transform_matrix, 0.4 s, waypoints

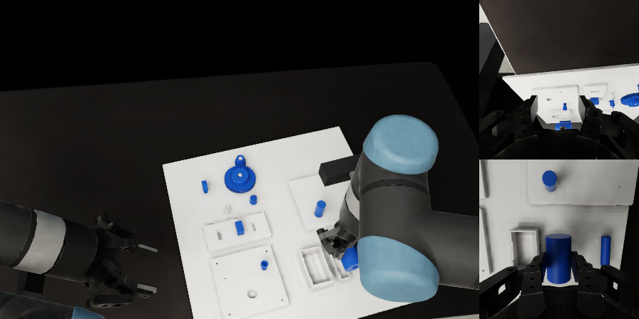R 443 -197 71, 0 0 -100, 26 -97 0, 31. L 402 130 98, 5 -67 -74, 100 7 0, 51. Camera 153 -10 755, 57 -1 -82, -2 -100 0
right matrix: 0.966 0.258 0.001 0.443 0.258 -0.966 -0.001 -0.197 0.000 0.001 -1.000 0.071; gripper: 0.031
left matrix: -0.052 0.998 0.046 0.402 0.741 0.069 -0.668 0.130 -0.670 0.000 -0.742 0.098; gripper: 0.051

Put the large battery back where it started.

right matrix: 0.961 0.277 0.001 0.448 0.277 -0.961 -0.001 -0.236 0.000 0.001 -1.000 0.064; gripper: 0.000
left matrix: -0.052 0.998 0.046 0.402 0.740 0.069 -0.669 0.130 -0.670 0.000 -0.742 0.098; gripper: 0.052
